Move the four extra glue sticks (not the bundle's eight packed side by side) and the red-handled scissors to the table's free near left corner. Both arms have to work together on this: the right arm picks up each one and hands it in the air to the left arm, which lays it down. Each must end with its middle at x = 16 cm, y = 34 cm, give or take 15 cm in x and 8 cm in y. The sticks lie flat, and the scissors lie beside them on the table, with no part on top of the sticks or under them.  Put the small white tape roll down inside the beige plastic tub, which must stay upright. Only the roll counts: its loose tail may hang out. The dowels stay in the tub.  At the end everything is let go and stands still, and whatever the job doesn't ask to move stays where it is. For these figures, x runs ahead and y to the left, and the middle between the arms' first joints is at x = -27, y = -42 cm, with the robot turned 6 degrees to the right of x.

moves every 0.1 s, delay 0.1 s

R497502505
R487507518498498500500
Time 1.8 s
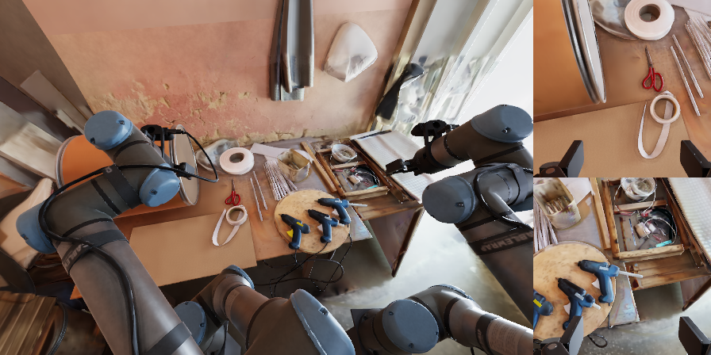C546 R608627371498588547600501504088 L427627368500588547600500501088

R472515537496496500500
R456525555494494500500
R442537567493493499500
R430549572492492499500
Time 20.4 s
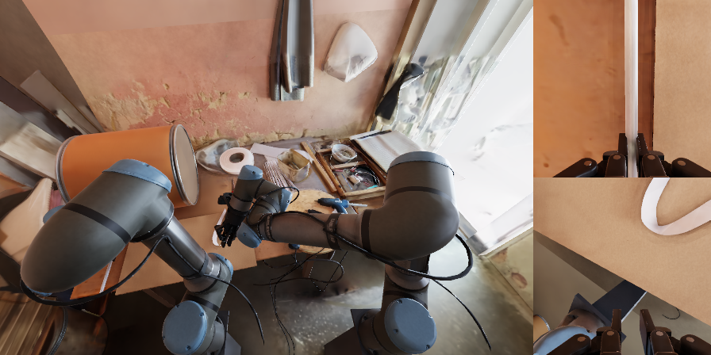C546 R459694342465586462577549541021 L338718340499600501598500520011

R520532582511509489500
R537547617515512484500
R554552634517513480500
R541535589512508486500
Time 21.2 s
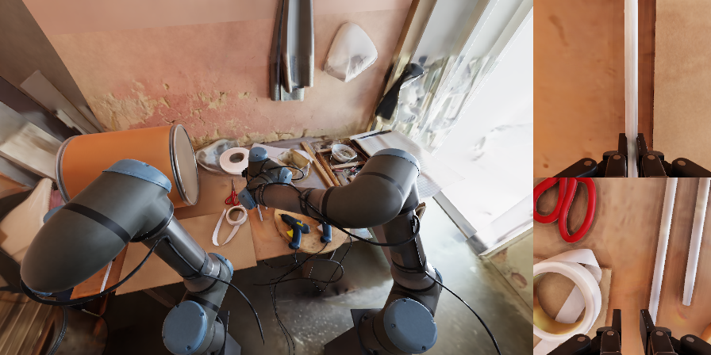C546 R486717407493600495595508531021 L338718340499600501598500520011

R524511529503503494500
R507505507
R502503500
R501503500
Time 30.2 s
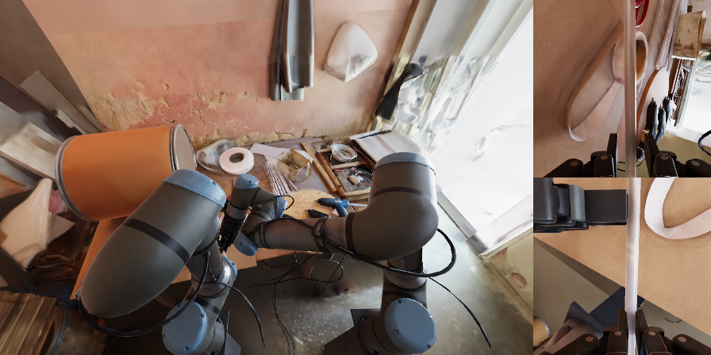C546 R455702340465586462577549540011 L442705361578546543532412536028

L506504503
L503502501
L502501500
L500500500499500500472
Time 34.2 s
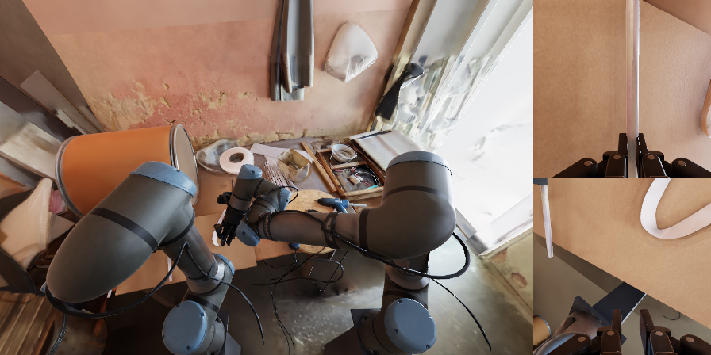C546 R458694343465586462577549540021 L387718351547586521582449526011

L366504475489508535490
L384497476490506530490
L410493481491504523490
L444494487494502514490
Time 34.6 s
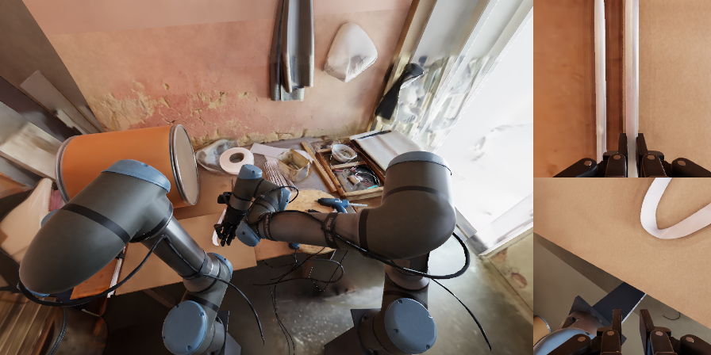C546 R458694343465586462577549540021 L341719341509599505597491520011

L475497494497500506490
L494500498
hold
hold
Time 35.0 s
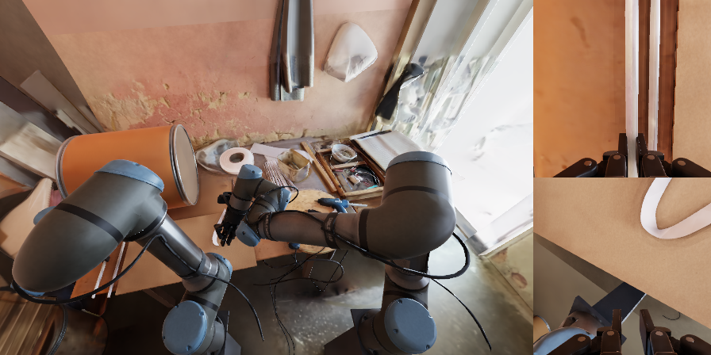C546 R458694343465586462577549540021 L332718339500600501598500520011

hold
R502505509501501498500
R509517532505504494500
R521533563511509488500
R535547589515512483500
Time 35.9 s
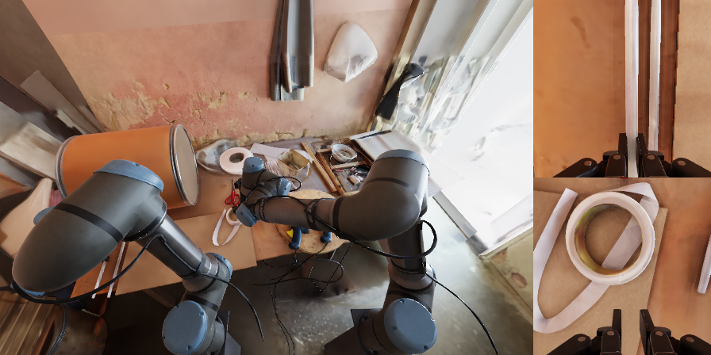C546 R477715386488599490594515531021 L331718339500600501598500520011

R537520550508507488500
R518510523503503494500
R504503506
hold
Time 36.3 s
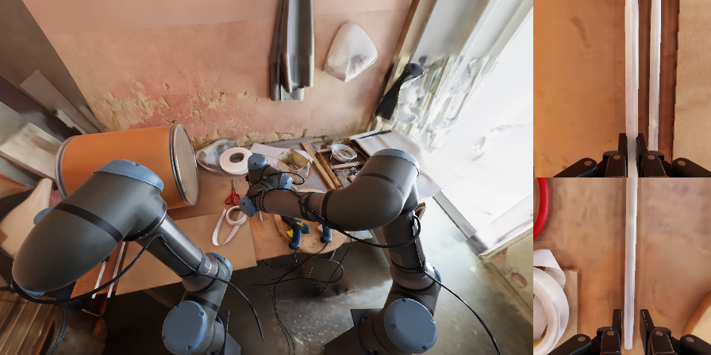C546 R489721403501600499597500524021 L331718339500600501598500520011

hold
R500502500
R500502500
hold
hold
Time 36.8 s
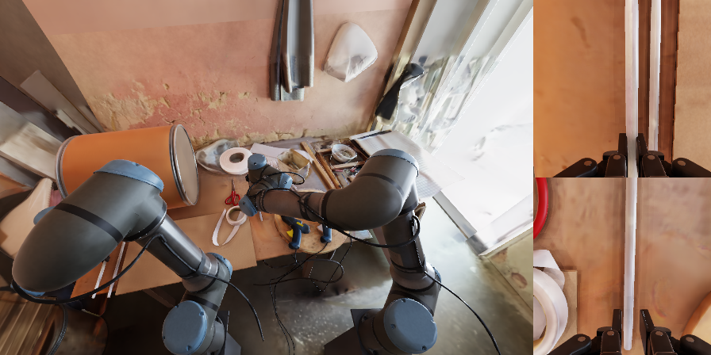C546 R489722403501600499597499525021 L331718339500600501598500520011

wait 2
R499505500 L500505501
R499510500 L501511503
R500514500 L501515504
R501514499 L502516503
R501511499 L502514503
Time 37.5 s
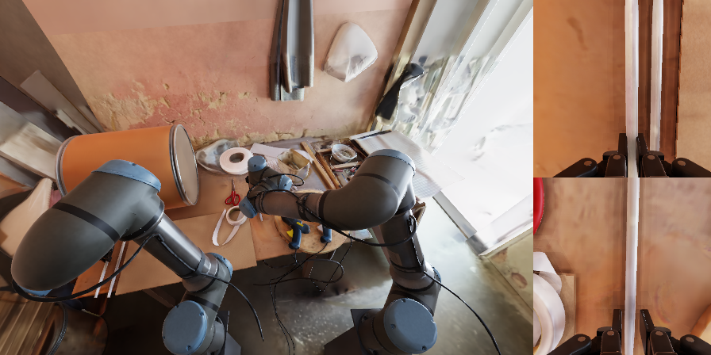C546 R489725403501600499597500525021 L331722340500600501598500520011

R500508499 L503514503
R500507499 L502510502
R500507499 L501508500
R501505499 L501504499
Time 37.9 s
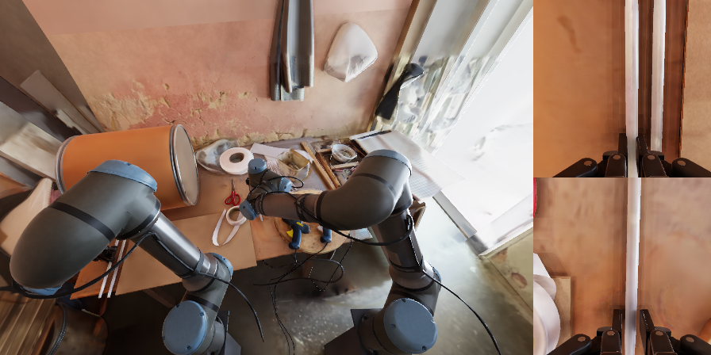C546 R489728403501600499597500525021 L332726341500600501598500520011

R500502499 L501503499
L499501499500500500514
L497501499500500500507
R500501500500500500480 L498500499500500500507
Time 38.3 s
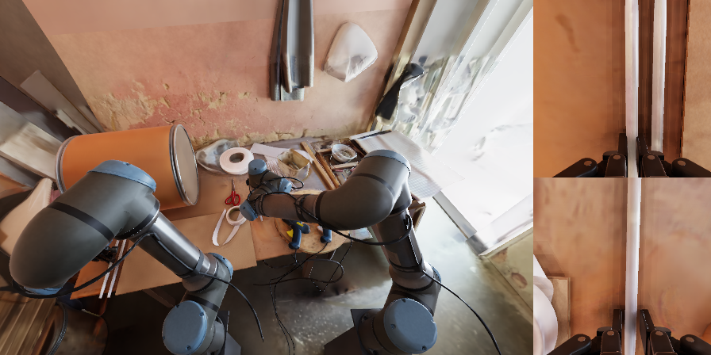C546 R489729403501600499597500525021 L332727341500600501598500520015

R500501501500500500480
R500500501500500500480
R500500501500500500490
R500500500500500500490 L500495499
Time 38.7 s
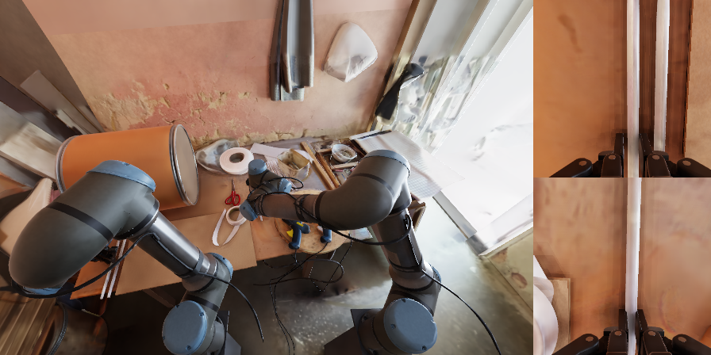C546 R489729403501600499597500525011 L331727341500600501598500520017

R500500500500500500490 L500490499
R500494500 L500485499
R500488500 L499484500
R500483500 L499483499500500500511
R499481501 L499483498500500500511
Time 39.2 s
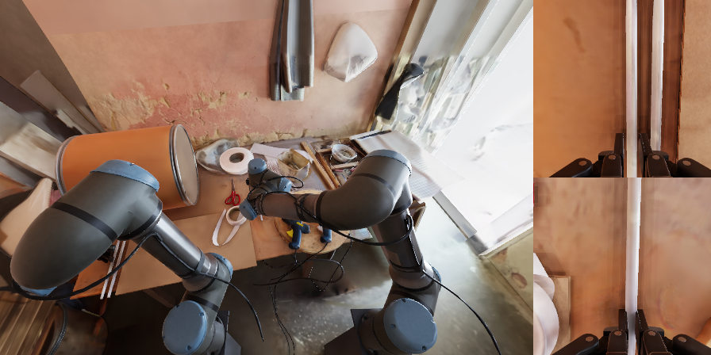C546 R489726403501600499597499525011 L331722341500600501598500520018

R500481501 L500483497500500500510
R500481501 L500484497
R500481501 L500484497
R499481501 L500483497
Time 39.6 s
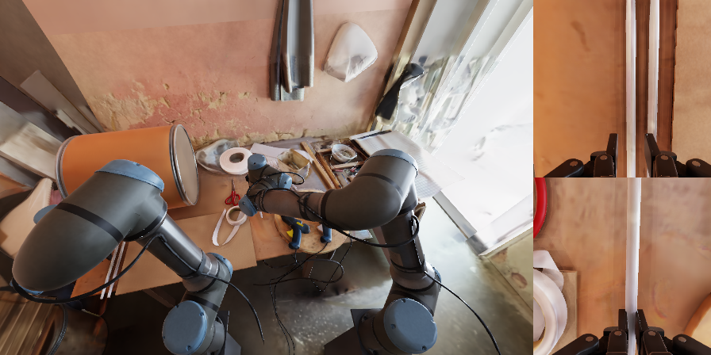C546 R489721403501600499597499525011 L331717340500600501598500520028

R499486500 L500489498
R500492500 L499494499
R500497500
hold
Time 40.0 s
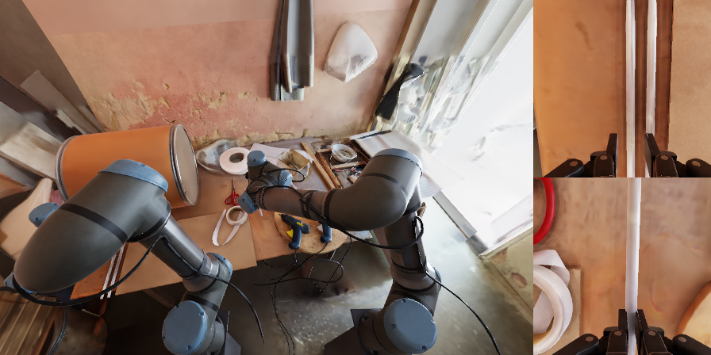C546 R489717403501600499597499525011 L331714339500600501598500520028

hold
hold
hold
hold
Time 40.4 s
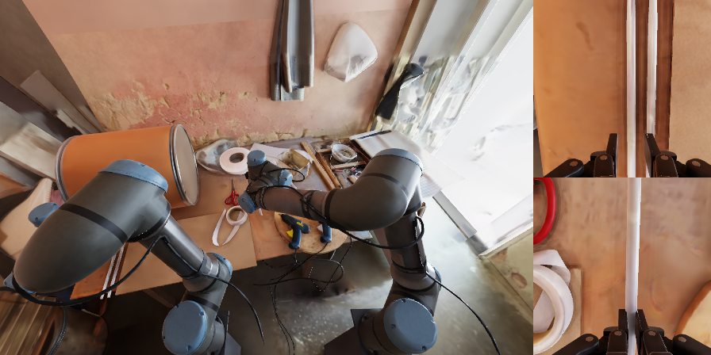C546 R489717403501600499597500525011 L331714339500600501598500520028

hold
R493499492499499502490
R475497471496497507490
R452492441492493513490
R436486414488489519490
R432478396485487522490
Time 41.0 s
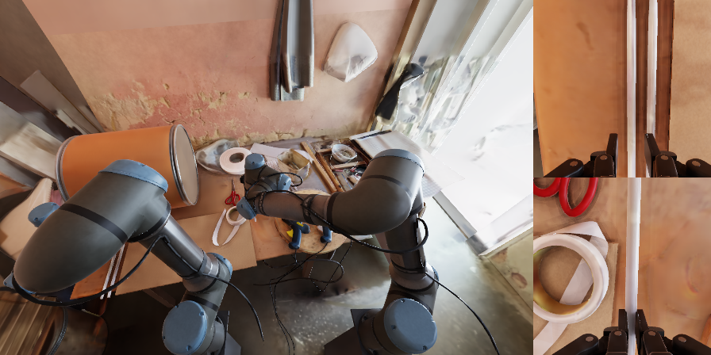C546 R479715390491599492595511529011 L331713339500600501598500520028

R438473388483486522490
R449470392483486519490
R464473409486488516490
R479481440491491511490
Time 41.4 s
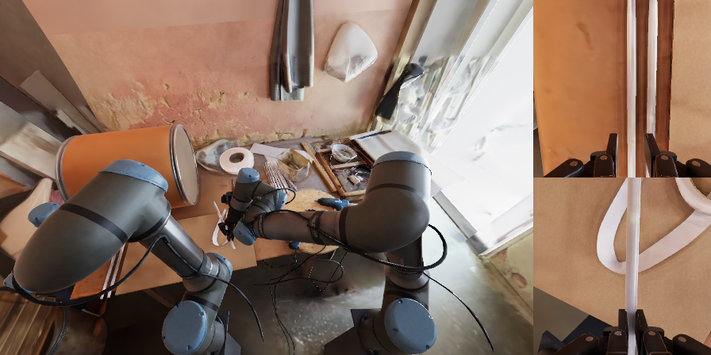C546 R458706351469590469582542539011 L331713339500600501598500520028

R492491473496496505490
R498497494
hold
hold
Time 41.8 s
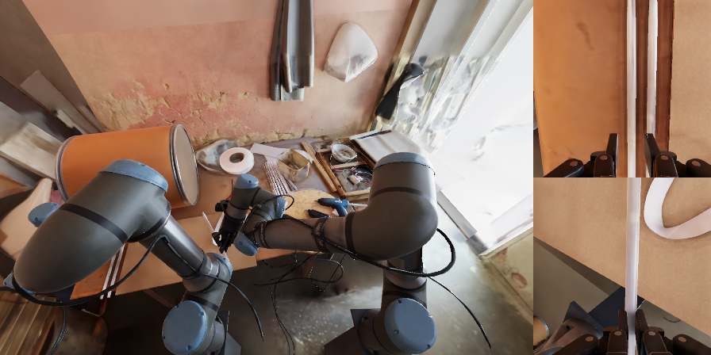C546 R455702340465586462577549541011 L331713339500600501598500520028

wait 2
L508502502501500498500
L531506507503499492500
L563511513506498484500
L596512519509496475500
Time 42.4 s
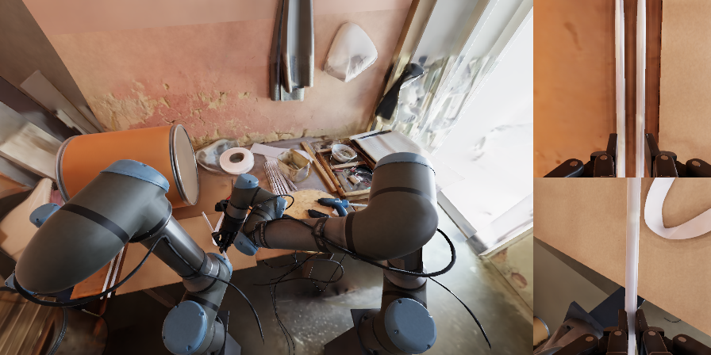C546 R455702340465586462577549541011 L338715340506600503598494521028

L620509522511494469500
L635501523511491464500
L641492523510488462500
L639482522508486461500
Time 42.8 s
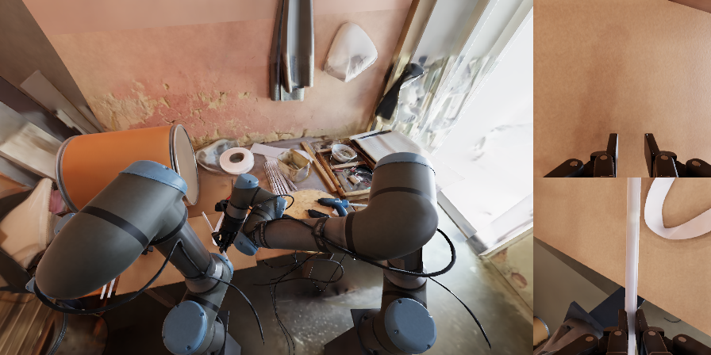C546 R455702340465586462577549541011 L380717349542589519585454525028

L628475520506485462500
L611471517504485465500
L589472514502486470500
L566477510500488477500
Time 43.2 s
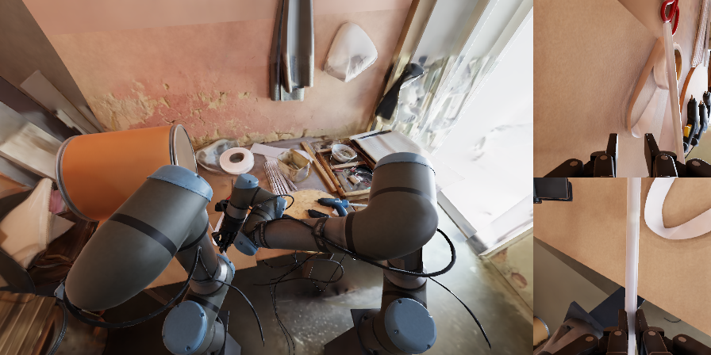C546 R455702340465586462577549541011 L425708356572559536550420533028

L539485506500492485500
L517494503500497493500
L505499501
hold
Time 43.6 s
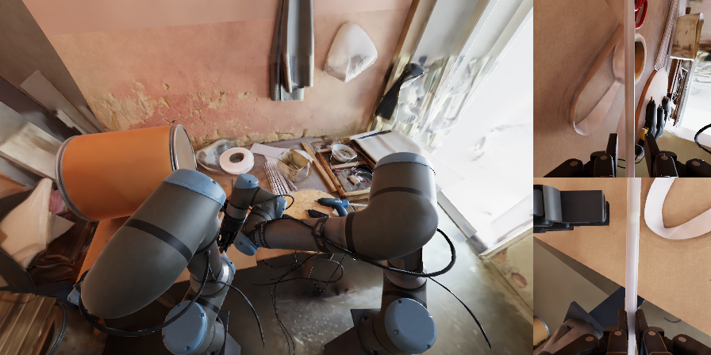C546 R455702340465586462577549541011 L438703359578546543532412536028

hold
hold
L504502501
L507504503
L509505505
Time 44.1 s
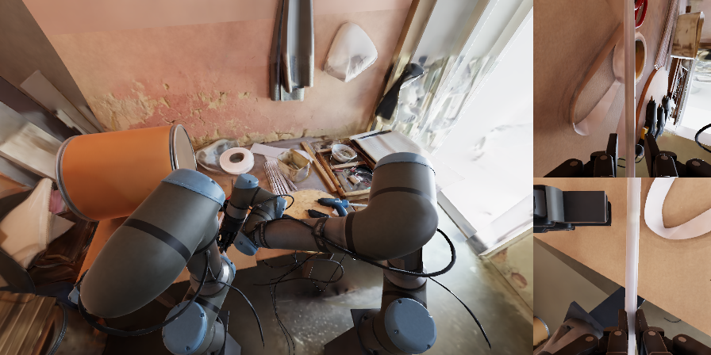C546 R455702340465586462577549541011 L439703359578546543532412536028

L509506505
L509505505
L509505504
L507504504
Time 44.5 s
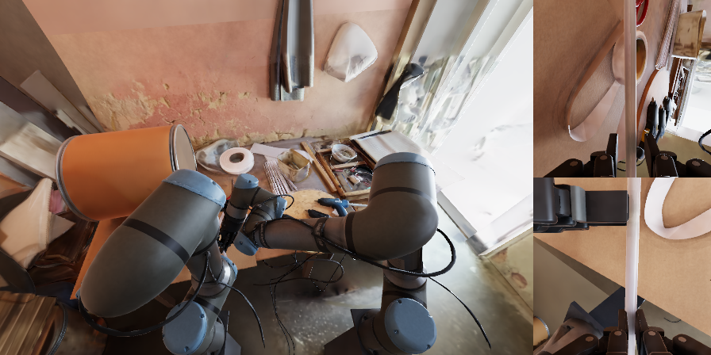C546 R455702340465586462577549541011 L442705361578546543532412536028

L506504503
L503502502
L502501500
L500501500500500500472
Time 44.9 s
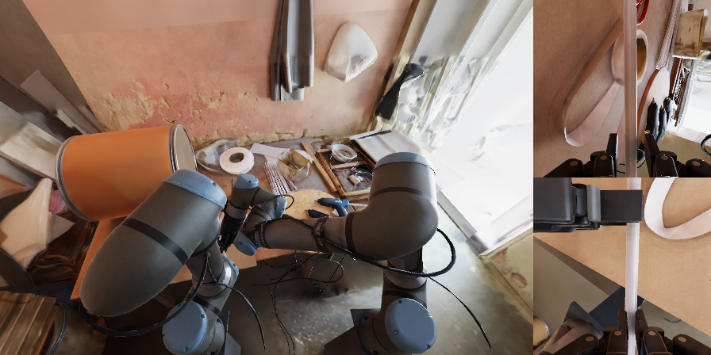C546 R455702340465586462577549541011 L444706362578546543532412536028

L500501501500500500472
L500501501500500500473
L500500501500500500490
L500500500500500500490
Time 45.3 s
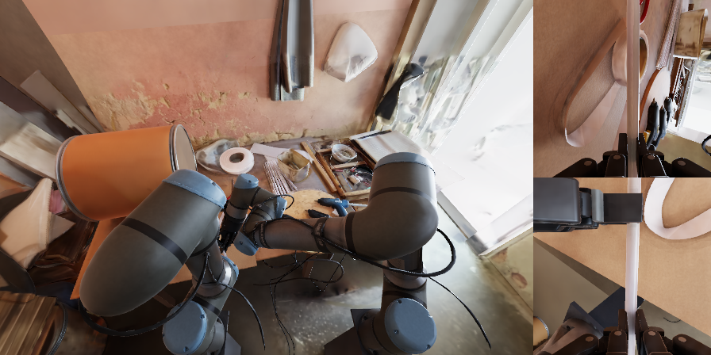C546 R455702340465586462577549541011 L444706362578546543532412535011

L500500500500499500490
R500500500500500500514
R500499500500500500510
R500499500500500500510
hold
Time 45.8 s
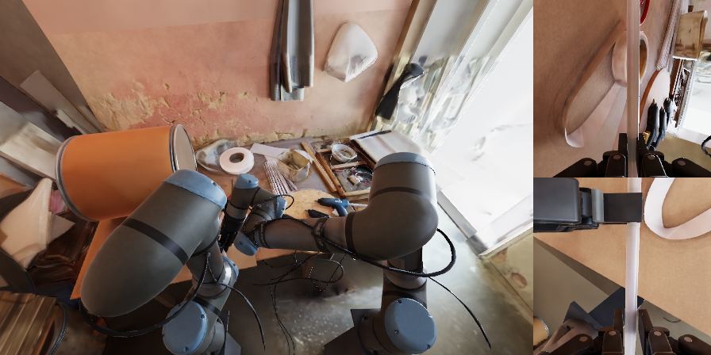C546 R455702340465586462577549541020 L444706362578546543532412536011

R501496501
R503494503
R503492504
R503493504
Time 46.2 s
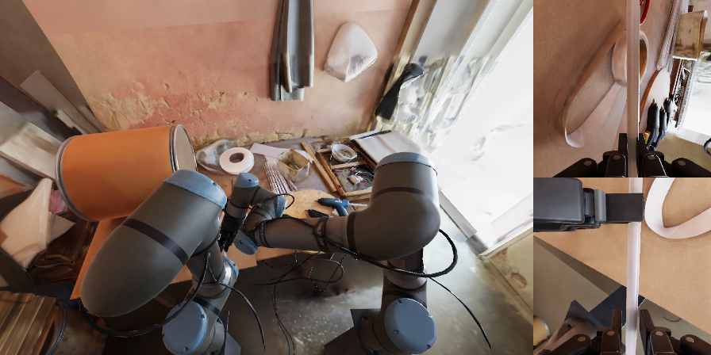C546 R456701340465586462577549541021 L444706362578546543532412536011

R504490504 L496496498
R506488506 L493493496
R507485507 L489490495
R506485507 L489491495
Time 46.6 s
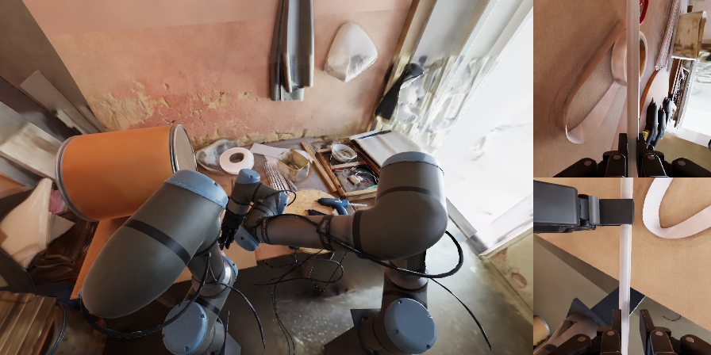C546 R457697342465586462577549541021 L442705361578546543532412536011

R504490505 L492494497
R502496503 L496497499
hold
hold
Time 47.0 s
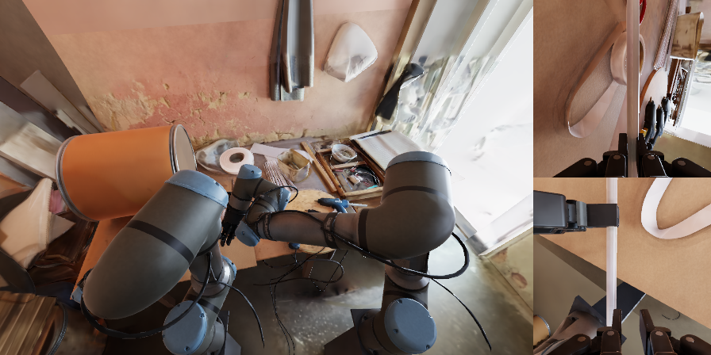C546 R458694343465586462577549541021 L440703360578546543532412536011

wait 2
L494502500500502502490
L478509497500505508490
L452519494500509517490
L424527490500512525490
L398532486498514531490
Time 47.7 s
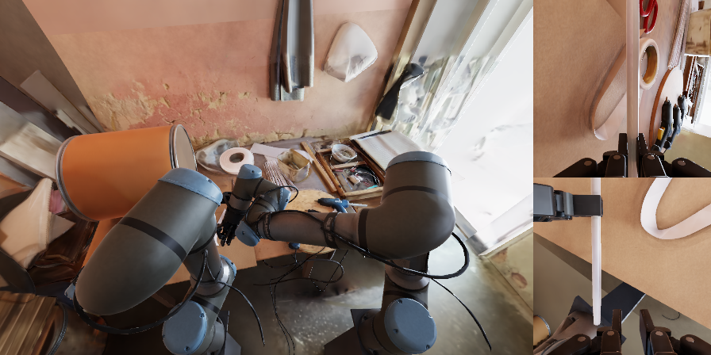C546 R458694344465586462577549541021 L429707358574556538546418533011

L377533482496515535490
L360531479493514538490
L351524476491513539490
L351515473489511538490
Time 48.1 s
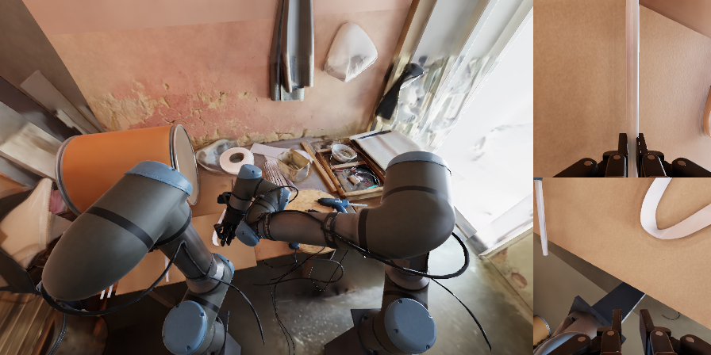C546 R458694344465586462577549541021 L384718351547586522582449525011

L361505472489508535490
L379498474489506530490
L406495478491503523490
L441495486494502514490
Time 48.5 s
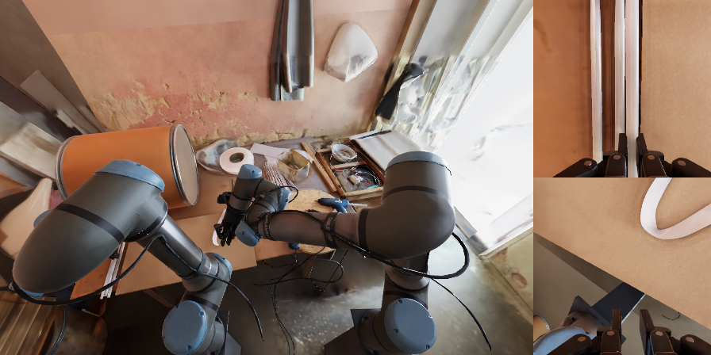C546 R458694344465586462577549541021 L336719341508600505597491521011

L475498493497500506490
L494500498
hold
hold
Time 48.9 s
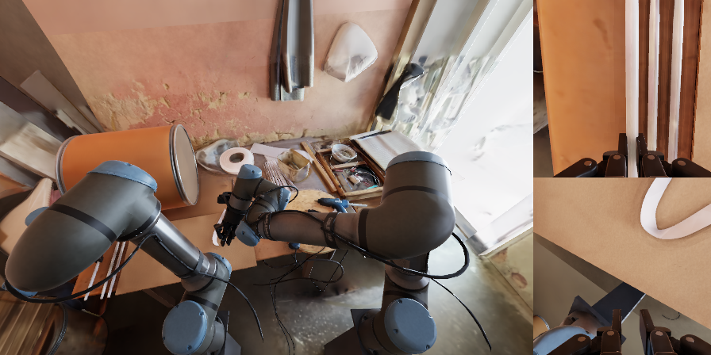C546 R458694344465586462577549541021 L325718338499600501598500520011

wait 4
R505504516503501500500
R520515559510502500500
R546530617521504500500
R539525594516503499500
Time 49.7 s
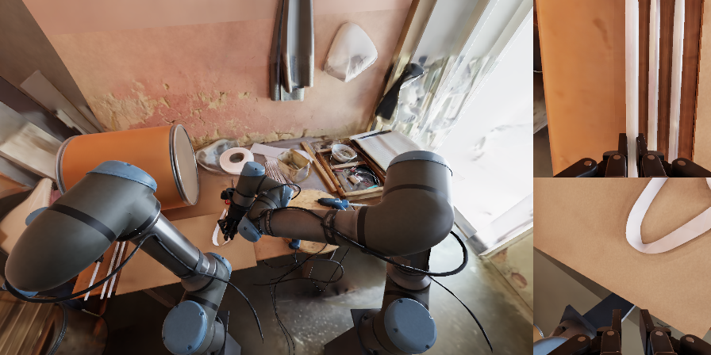C546 R463697356464588469578546543021 L325718338499600501598500520011

R563529615520504496500
R594533637524505492500
R586530622522505493500
R600526609520505490500
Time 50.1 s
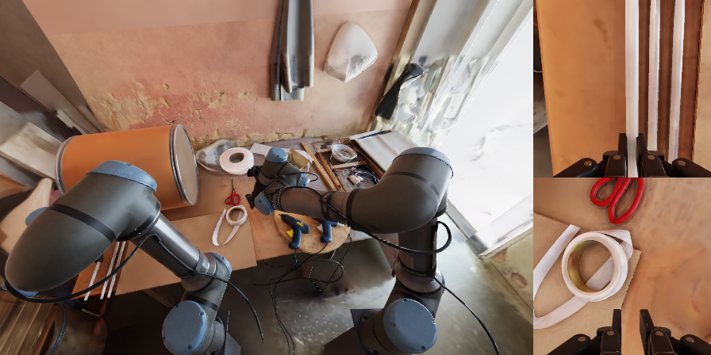C546 R488708403468595498582529549021 L325718338499600501598500520011

R615523602518504487500
R604521589515504488500
R584515560510503489500
R557510536506502493500
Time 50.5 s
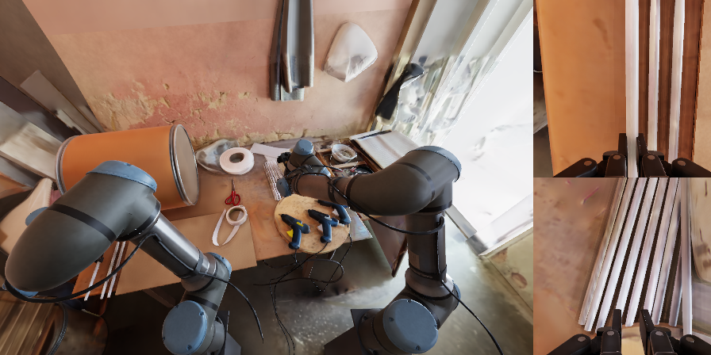C546 R523716436482596519587507549021 L325718338499600501598500520011

R548508530505502494500
R511503507
hold
hold
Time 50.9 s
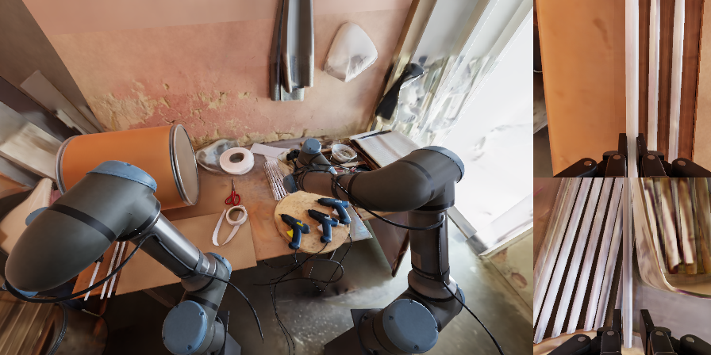C546 R537717444487596524588500547021 L325718338499600501598500520011

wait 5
R500505500500499500500 L501506502
R500510500 L501511503
R500513500 L502515504
R501514499 L503515503
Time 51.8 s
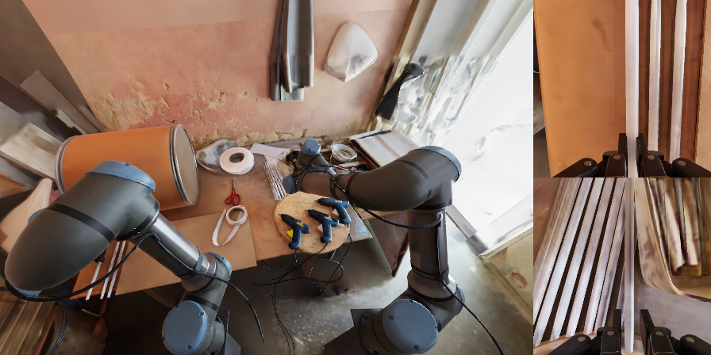C546 R536720445487596524588500548021 L325720339499600501598501520011

R501511499 L503515503
R501509499 L503514502
R500507500 L502511501
R500509500 L501508501
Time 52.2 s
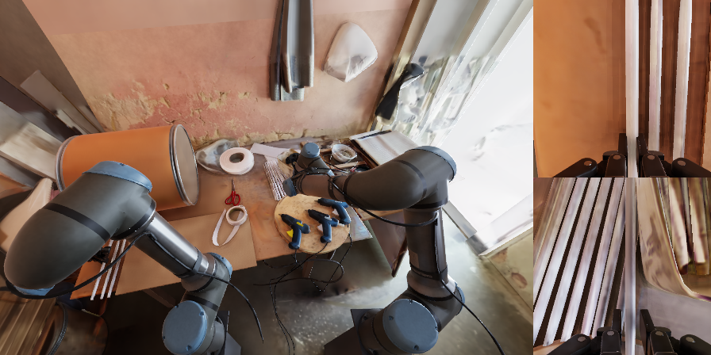C546 R536724444487596524588500548021 L326726340499600501598501520011

R500506500 L501504500
R501503500 L501502500
R501500500500499500480 L499500499500500500514
R500500500500499500480 L497500499500500500507
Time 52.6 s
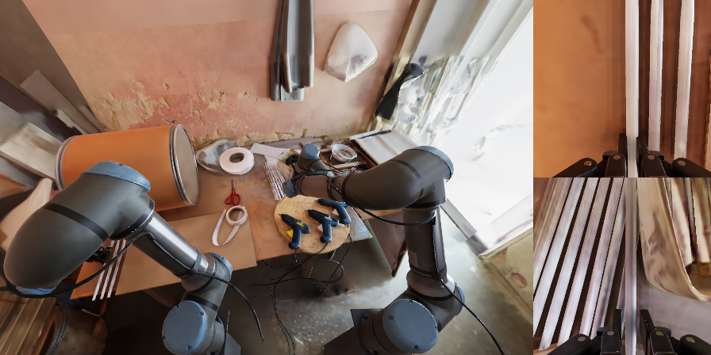C546 R536725445487596524588500548021 L326727340499600501598500520011

R500500500500499500480 L497500499500500500507
R500500500500500500490
R500500500500500500490
R500500500500500500490
